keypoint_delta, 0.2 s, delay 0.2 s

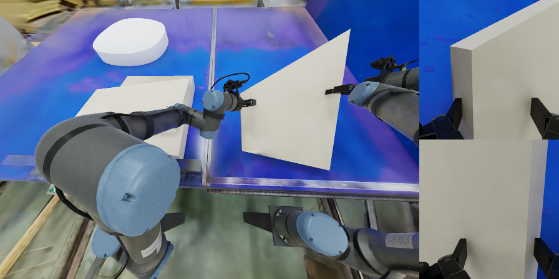R 580 478 502, -36 74 57, 93 30 19, 74. L 185 552 503, 62 62 48, 79 -53 -32, 75. Camera 749, -2 88 47, 100 3 0

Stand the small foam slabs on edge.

R500479483506491514498481520 L508488487499485513509478521
